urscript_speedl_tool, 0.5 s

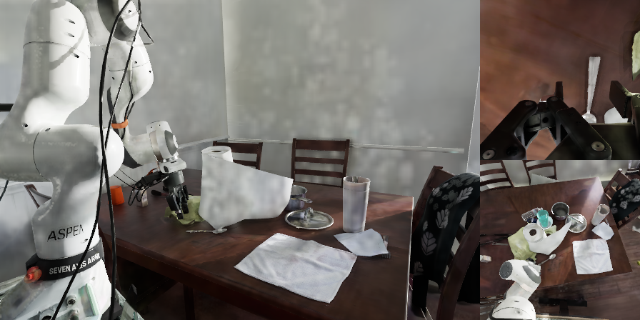R -224 396 976, 21 98 -6, 16 2 99, 49. Camera 478, -1 20 98, 100 3 0

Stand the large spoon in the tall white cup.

speedl(in_tool([0.003, 0.001, 0.014, 0.00, -0.04, -0.01]), a=5)
rq_move(105)
